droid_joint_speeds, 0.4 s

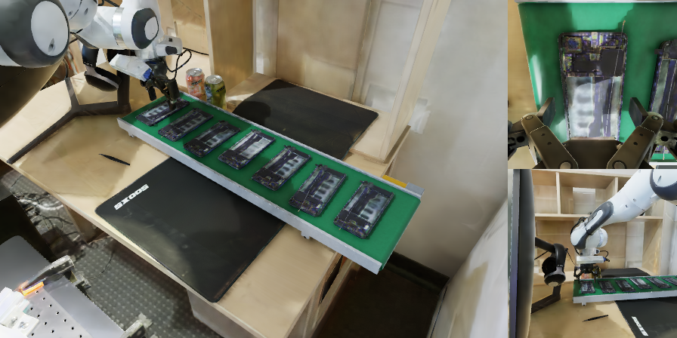R joints 23 56 3 -67 -3 124 27, 694 323 70, 1 0 -100, -4 -100 0, 88. Camera 102 -468 646, 60 44 -67, 59 -81 -1

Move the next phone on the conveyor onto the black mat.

[-0.18, -0.29, -0.01, -0.50, 0.01, 0.21, -0.17, 0.00]
